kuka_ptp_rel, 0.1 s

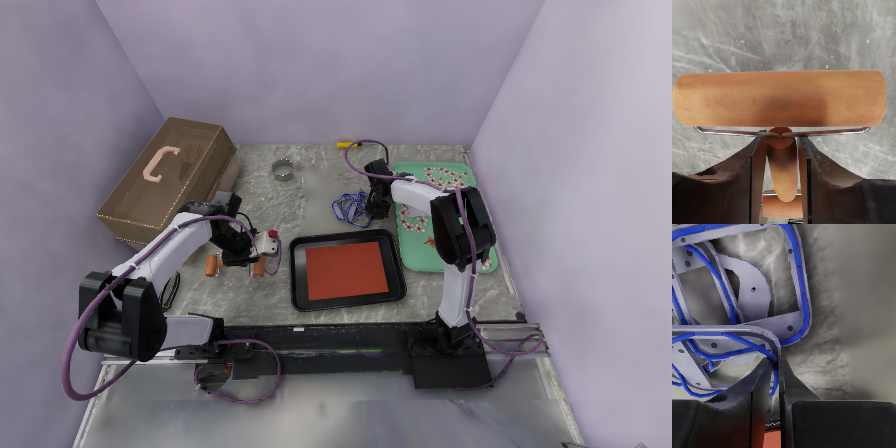R joints 23 116 78 -30 8 40, 401 -143 26, 39 1 -92, -30 -94 -14, 9. L joints -11 77 52 -60 20 76, 215 238 93, 0 -36 -93, -100 -3 1, 23. Camera -120 9 862, 50 -3 -86, -2 -100 2

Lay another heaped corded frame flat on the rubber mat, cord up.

R: PTP_REL {A1 0.06, A2 -0.82, A3 0.78, A4 -1.52, A5 0.02, A6 0.10}
R: GRIP(0.0)
L: GRIP(0.0)
